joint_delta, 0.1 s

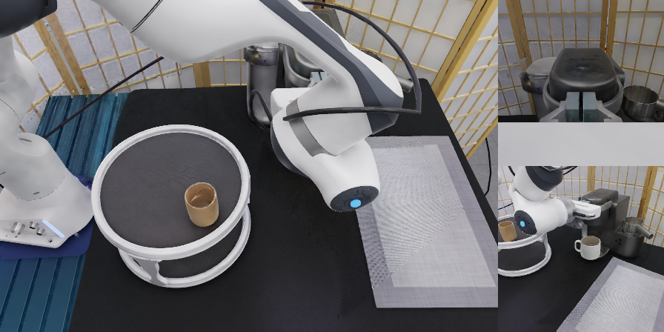R joints -7 22 -6 -113 78 87 88, 577 106 297, 2 99 -14, 100 -2 -1, 4. Camera 408 -444 785, 3 58 -81, 100 -5 0

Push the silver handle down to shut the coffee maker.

R509474494494479532519499
